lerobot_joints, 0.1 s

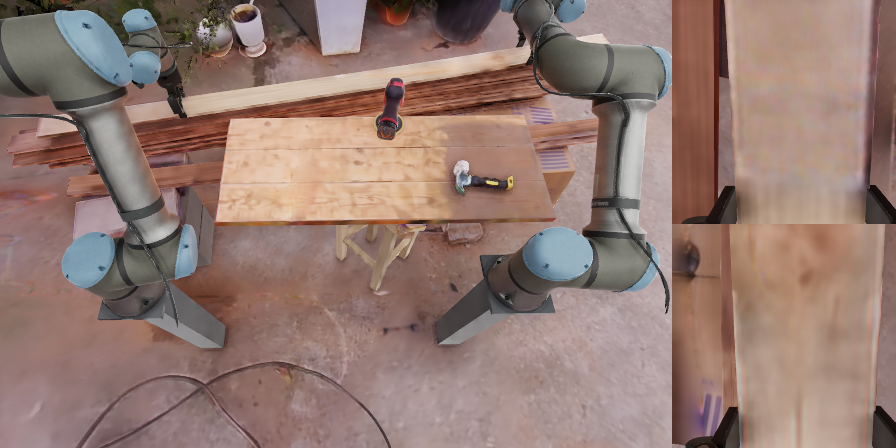R joints -95 -152 -39 -79 88 -106, 843 -714 724, 0 0 -100, 98 19 0, 82. L joints -79 -119 -101 -51 89 -90, 616 476 721, 0 0 -100, 98 19 0, 82. Camera -301 -19 1667, 45 -1 -89, -1 -100 0
{"right_j1.pos": -95.0, "right_j2.pos": -152.3, "right_j3.pos": -39.4, "right_j4.pos": -78.9, "right_j5.pos": 88.2, "right_j6.pos": -105.8, "right_grip.pos": 93, "left_j1.pos": -79.4, "left_j2.pos": -119.0, "left_j3.pos": -101.3, "left_j4.pos": -50.6, "left_j5.pos": 88.5, "left_j6.pos": -90.2, "left_grip.pos": 93}

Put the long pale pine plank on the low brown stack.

{"right_j1.pos": -95.2, "right_j2.pos": -151.1, "right_j3.pos": -42.1, "right_j4.pos": -76.1, "right_j5.pos": 88.7, "right_j6.pos": -106.0, "right_grip.pos": 47, "left_j1.pos": -79.5, "left_j2.pos": -118.3, "left_j3.pos": -102.7, "left_j4.pos": -48.6, "left_j5.pos": 88.6, "left_j6.pos": -90.3, "left_grip.pos": 47}
